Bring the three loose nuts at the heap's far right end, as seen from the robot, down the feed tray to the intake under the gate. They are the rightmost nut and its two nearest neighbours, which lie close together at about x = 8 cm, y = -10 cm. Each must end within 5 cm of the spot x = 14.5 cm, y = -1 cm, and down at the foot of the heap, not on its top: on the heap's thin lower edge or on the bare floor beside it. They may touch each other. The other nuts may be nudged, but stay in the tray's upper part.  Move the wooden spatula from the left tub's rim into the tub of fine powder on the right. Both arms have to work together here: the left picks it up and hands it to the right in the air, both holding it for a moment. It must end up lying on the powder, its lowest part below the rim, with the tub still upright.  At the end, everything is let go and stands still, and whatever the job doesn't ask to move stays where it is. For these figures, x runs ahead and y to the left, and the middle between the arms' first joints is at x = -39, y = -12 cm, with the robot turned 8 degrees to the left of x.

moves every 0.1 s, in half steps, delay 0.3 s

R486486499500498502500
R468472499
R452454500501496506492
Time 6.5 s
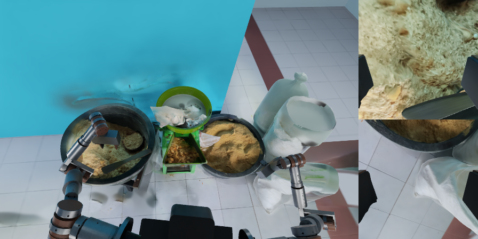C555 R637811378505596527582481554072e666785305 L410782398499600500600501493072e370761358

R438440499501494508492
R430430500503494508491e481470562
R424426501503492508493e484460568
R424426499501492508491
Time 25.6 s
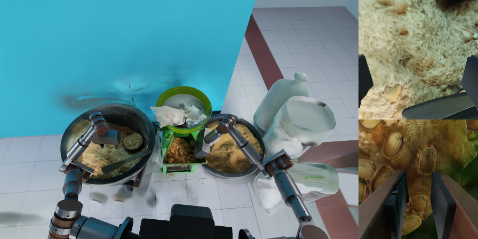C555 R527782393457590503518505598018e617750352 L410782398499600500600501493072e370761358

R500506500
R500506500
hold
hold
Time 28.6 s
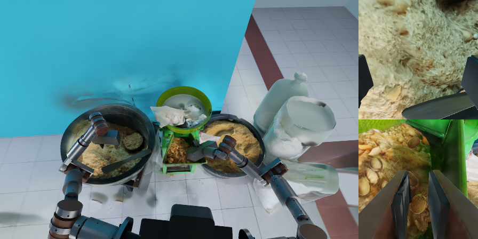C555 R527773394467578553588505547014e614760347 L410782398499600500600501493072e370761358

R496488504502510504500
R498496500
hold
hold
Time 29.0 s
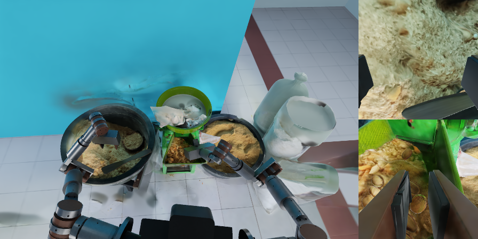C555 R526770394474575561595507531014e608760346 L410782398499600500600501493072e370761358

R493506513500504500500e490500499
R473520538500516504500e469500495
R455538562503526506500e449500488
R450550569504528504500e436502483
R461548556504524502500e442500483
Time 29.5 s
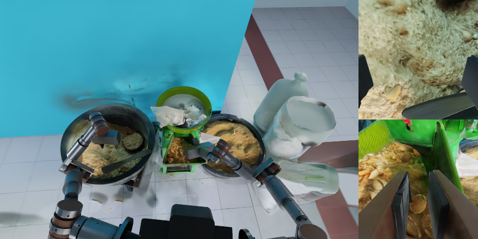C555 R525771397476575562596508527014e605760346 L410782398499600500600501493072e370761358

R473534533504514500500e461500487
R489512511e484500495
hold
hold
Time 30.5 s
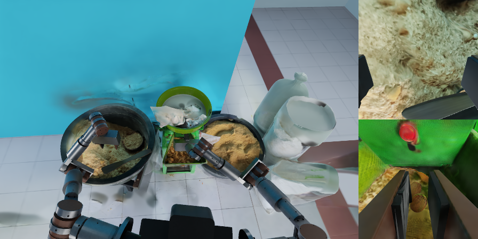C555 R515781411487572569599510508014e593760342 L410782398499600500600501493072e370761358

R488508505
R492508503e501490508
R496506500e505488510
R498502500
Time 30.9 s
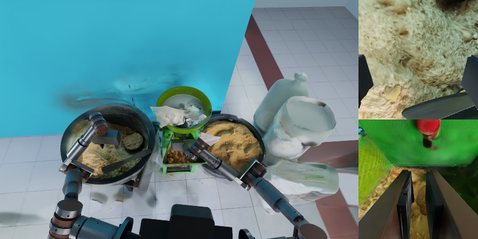C555 R511784413487572569599510508010e590760342 L410782398499600500600501493072e370761358

R498502500498500500514
R500502500498500500512
hold
hold
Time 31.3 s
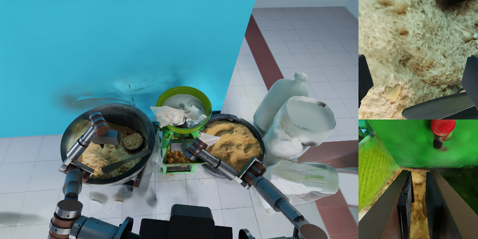C555 R509784413486571569599511509014e590758342 L410782398499600500600501493072e370761358

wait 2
R502490496
R503478494
R511480489
R517488484
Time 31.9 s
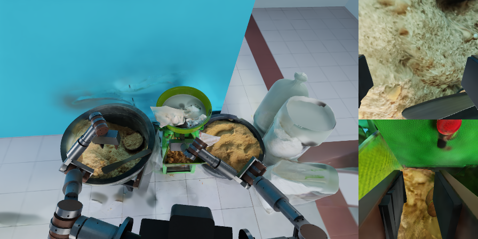C555 R509784413486572568599511509022e590758343 L410782398499600500600501493072e370761358

R519492484
R511496491e517494511
R509494491500500500487e517490511
R517488484502500500487
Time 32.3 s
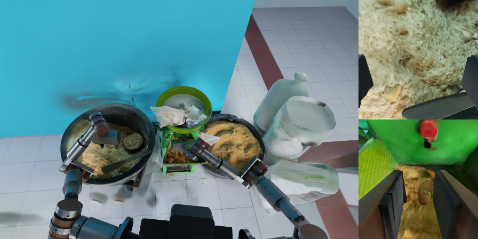C555 R512781410486572568599511509022e592758343 L410782398499600500600501493072e370761358

R517488482
R515488485
R515490487
R513490487
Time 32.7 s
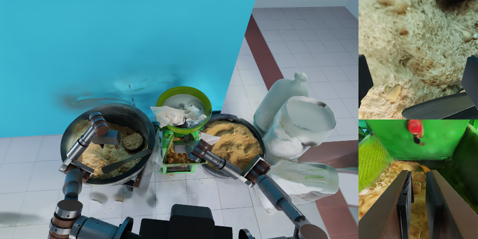C555 R515779407486572568599511509010e595757345 L410782398499600500600501493072e370761358

R511492489
R509494491
R507494493
R517474484500500500491
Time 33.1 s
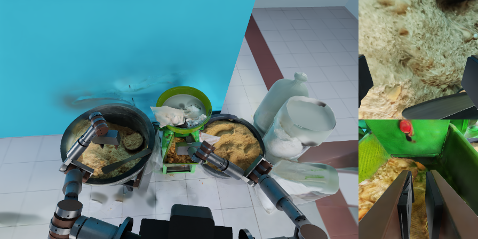C555 R518777404486571569599511509010e597758345 L410782398499600500600501493072e370761358

R530454475500500500491
R519468488
R504492500
hold
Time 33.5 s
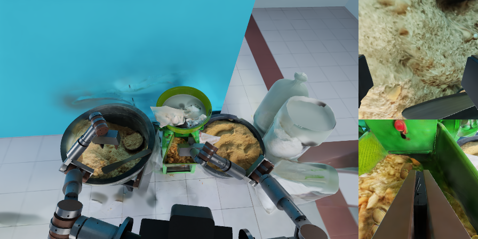C555 R522773400487572568599510509000e599757346 L410782398499600500600501493072e370761358

hold
R506502495492498499500
R509504491486494497500
R511504485480490496500
R514504479475488494500
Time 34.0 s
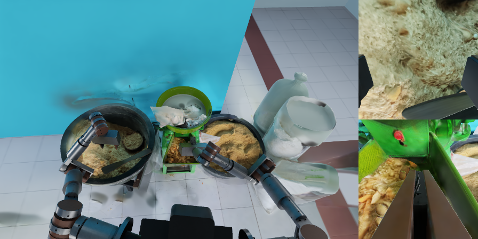C555 R523770399486572568599511509000e600756347 L410782398499600500600501493072e370761358

R509502489486494497500
R509502489486494497500
R514506479475490494500
R509502485482492496500
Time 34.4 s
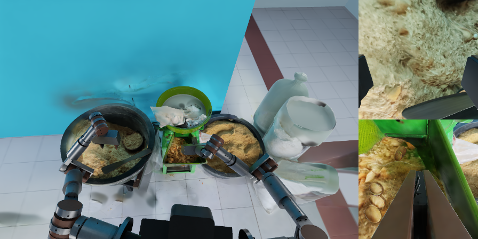C555 R525772396484582555599509514000e601754348 L410782398499600500600501493072e370761358

R511504485484492495500
R514508481477490494500
R513506485482492496500
R513506485484494497500
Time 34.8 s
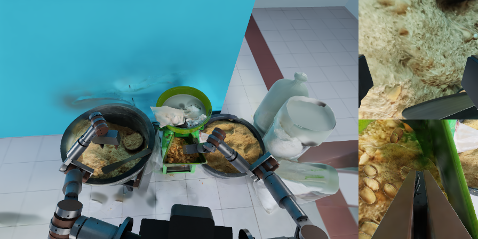C555 R528773392485590542598508520000e601752349 L410782398499600500600501493072e370761358

R515508483482492496500
R513508485484492495500
R509506489488494497500
R509504489488496497500
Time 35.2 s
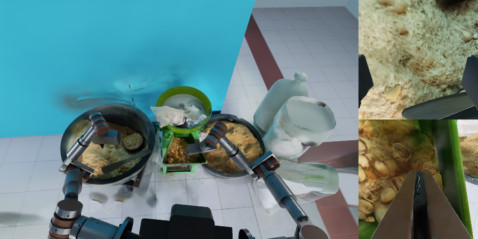C555 R531775388486595527597507525000e601750350 L410782398499600500600501493072e370761358

R509506489488496497500
R509506489490494499500
R507504489490494499500
R505504493492496497500
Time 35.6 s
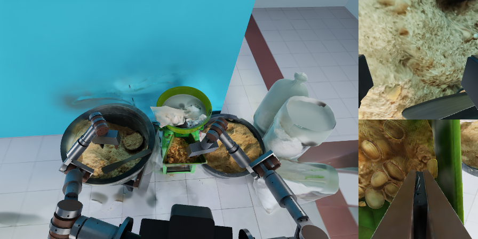C555 R533776385488598516596507528000e601749351 L410782398499600500600501493072e370761358

R506506495494498499500
R505506493
R504506496496498498500e510492505
R504506496e511490507
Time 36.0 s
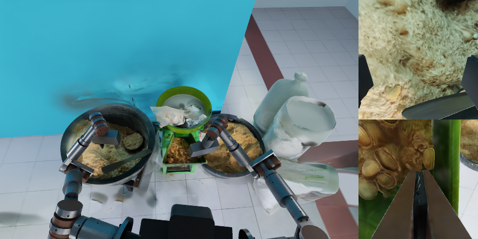C555 R535777384489599509595508531000e601748351 L410782398499600500600501493072e370761358

R506504497498500498500
R504506496496498498500
R504506498
hold
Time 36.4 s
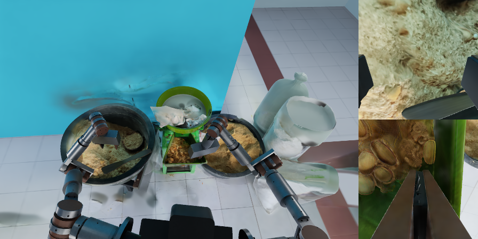C555 R536778382489599506594508532000e602748352 L410782398499600500600501493072e370761358

R500502500
R500504500
R502506500
R502506500e510494505
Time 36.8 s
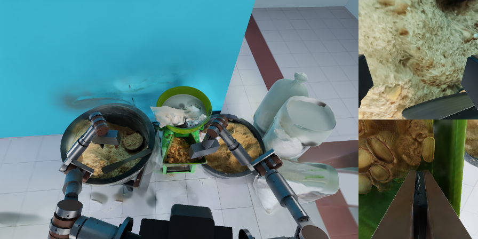C555 R536779382489599505594508533000e603748352 L410782398499600500600501493072e370761358

R500504500e510492505
R502502500
R502504500
R500506500
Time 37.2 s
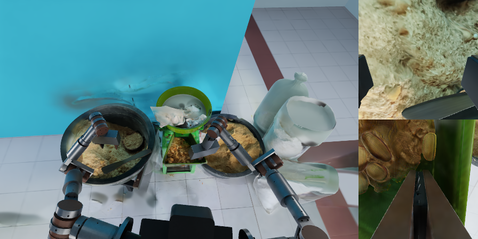C555 R536780381490599504594509533000e604748352 L410782398499600500600501493072e370761358

R500506500
R500504500
R502504500
hold
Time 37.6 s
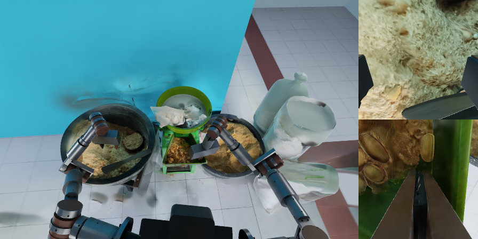C555 R537781382490599504594508533000e605748352 L410782398499600500600501493072e370761358

hold
hold
hold
R502506500
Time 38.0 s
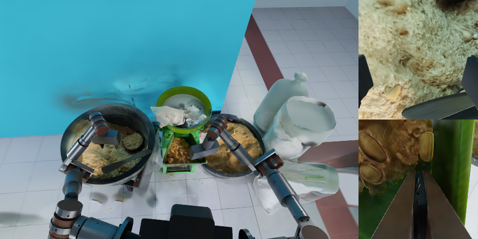C555 R537781382490599504594508533000e605748352 L410782398499600500600501493072e370761358

R506512499
R504512502
R500512504
R499506506
R497500506
R495498512
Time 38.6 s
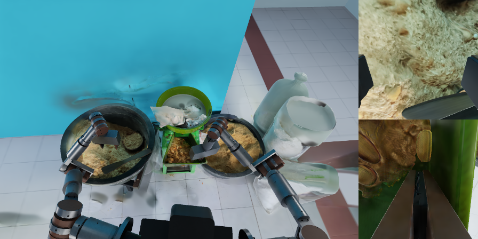C555 R537783382489599504594509533000e606749352 L410782398499600500600501493072e370761358

R493498517
R494498519
R494498519
R494498519
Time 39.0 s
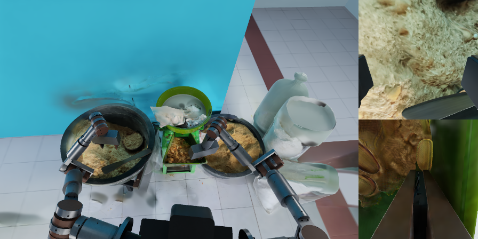C555 R536784384490599504594509533000e605749352 L410782398499600500600501493072e370761358

R494498519
R493498517
R493498517
R492486501500494502500
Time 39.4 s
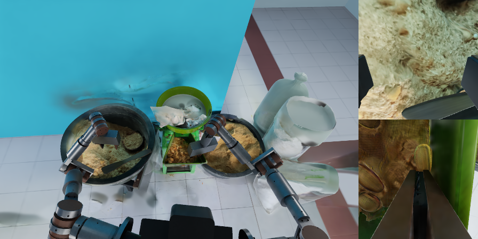C555 R535784388490599504594508533000e603746352 L410782398499600500600501493072e370761358

R489474485502490502500
R483476487506480501500
R477480494510472503500
R486490495510468505514
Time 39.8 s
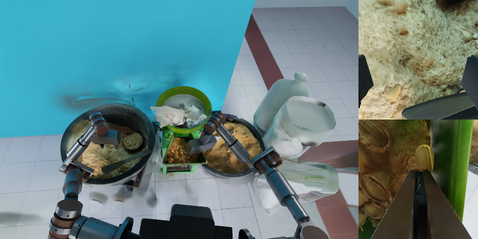C555 R534782390489599504593509535000e602744353 L410782398499600500600501493072e370761358

R496500496510466505510
R498502498510468503509
R500502500510470503506
R498500500510468505512
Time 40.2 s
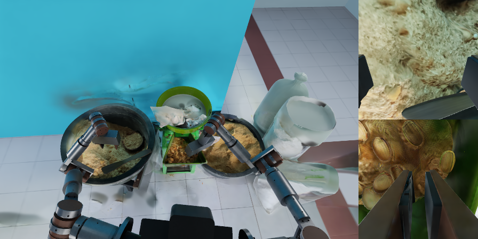C555 R530778388485598508583508555010e602743353 L410782398499600500600501493072e370761358

R500502502510468503510
R500502502510468503500
R498500500510466505500
R500500500510466505500
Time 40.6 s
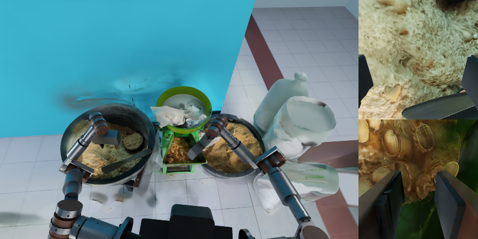C555 R529778388479597512566505575026e607745354 L410782398499600500600501493072e370761358

R500502500510468503500
R500502500510468503500
R500500500508468503500
R500500500508468505500
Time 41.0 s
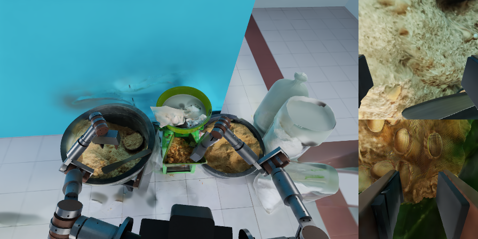C555 R529778388472595514544500590027e612746354 L410782398499600500600501493072e370761358

R498500502510468505500
R500502502510468503500
R500502500510468503500
R500498504510468505500
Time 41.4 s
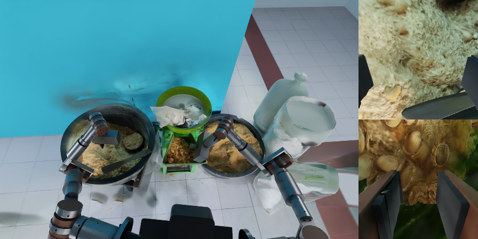C555 R528778388466593513520494598027e616747354 L410782398499600500600501493072e370761358

R501494508510470505500
R501492508508476503500
R503490508506480501500
R502494504502490500500
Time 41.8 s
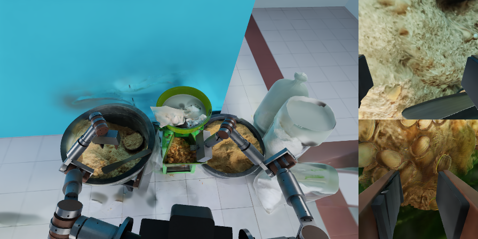C555 R528778389460591511495486599027e620747354 L410782398499600500600501493072e370761358

hold
hold
hold
hold
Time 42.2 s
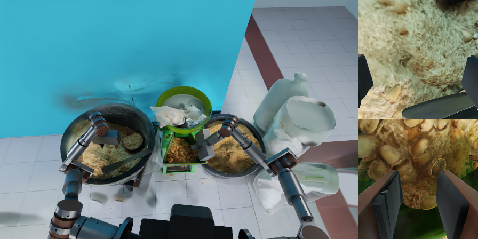C555 R528777390458590509484482597027e622746354 L410782398499600500600501493072e370761358

R500502502498498504500
R500506504497494506500
R502508502496494504500
R502508502496496504500
R500506502498496504500
R500504502
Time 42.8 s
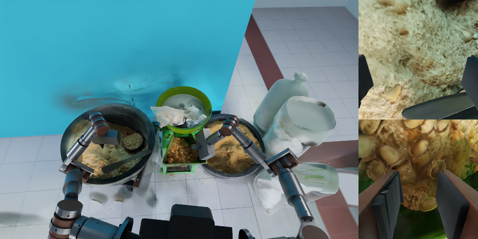C555 R528777390455589507482483597027e622747353 L410782398499600500600501493072e370761358

R500504502498496502500
R500504502496494504500
R502504502496496504500
R502504504496496502500
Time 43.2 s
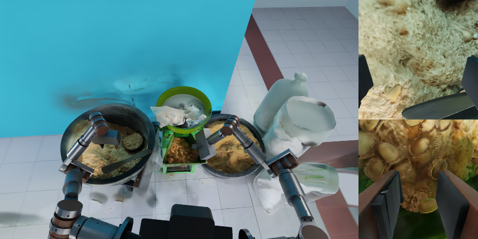C555 R528778390453588504479484597027e623748353 L410782398499600500600501493072e370761358

R500504504496496502500
R498502502498496504500
hold
R502504502
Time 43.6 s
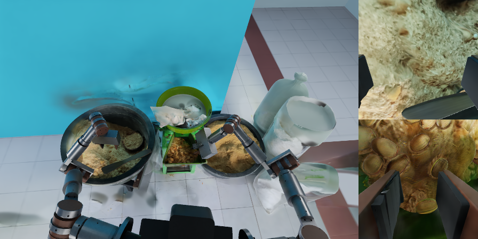C555 R529779391450587500476486596027e623749353 L410782398499600500600501493072e370761358

R500504502
R500504502
R500504502
R500504502
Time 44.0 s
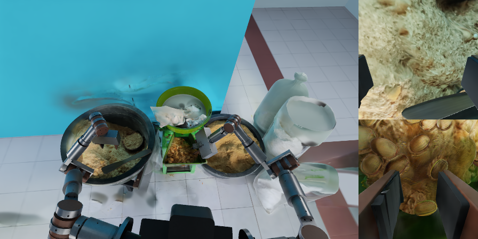C555 R529780391449586499475486596027e623749352 L410782398499600500600501493072e370761358

hold
hold
hold
hold
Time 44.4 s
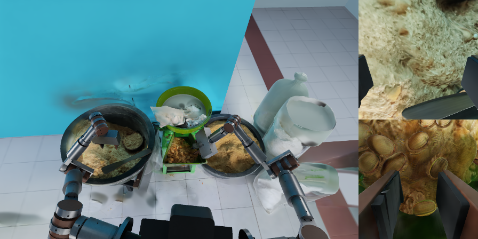C555 R529780392449586499475486596027e623750352 L410782398499600500600501493072e370761358

R500504504
R501508508
R501510510
R501510510
R502508504
R502508502
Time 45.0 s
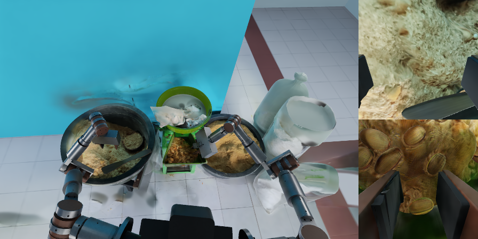C555 R529781393449586499475486596027e623750352 L410782398499600500600501493072e370761358

R502506502
R502506500
R502504498
hold
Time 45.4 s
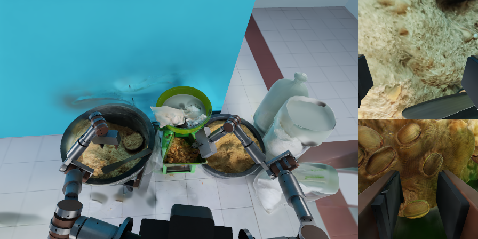C555 R528782394448586499475486596027e623750352 L410782398499600500600501493072e370761358

R500504500500498500486
R500504500500498500486
R500500500
R500500500500500500504
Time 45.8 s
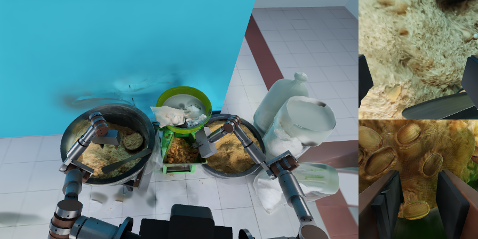C555 R528783394448585499475486596023e623751352 L410782398499600500600501493072e370761358

R500500500
hold
hold
hold
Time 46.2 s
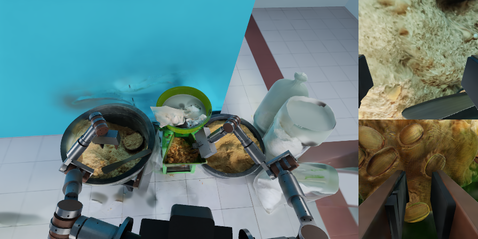C555 R528783394448585499474486596019e623751352 L410782398499600500600501493072e370761358

R500496500500500500508
R500492500500500500508
R502494498505500492500
R502494496513500483500
R500496496511500487500
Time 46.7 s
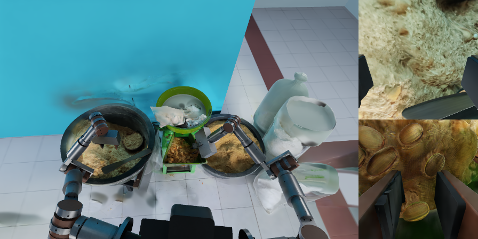C555 R528783394448585499474486596026e623750352 L410782398499600500600501493072e370761358

R498500498505500493500
hold
hold
hold
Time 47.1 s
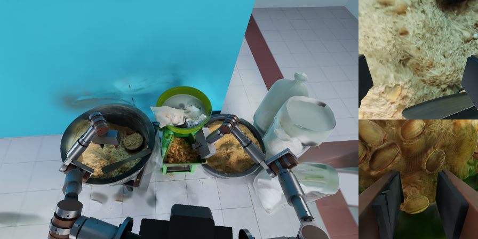C555 R529782394456590504474482595027e622748353 L410782398499600500600501493072e370761358

hold
R500504502
R498508502
R498506500
R498504500
